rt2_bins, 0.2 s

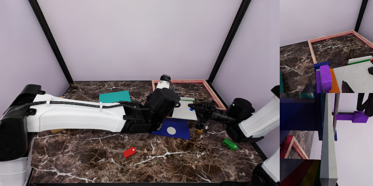R 316 -242 148, 48 87 -2, 0 2 100, 5. L 294 -96 231, 90 -33 -29, -34 -94 1, 40. Camera -89 1 581, 76 1 -65, 0 -100 -1

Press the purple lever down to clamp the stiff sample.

0 129 131 128 128 128 128 255 132 126 127 128 128 128 141
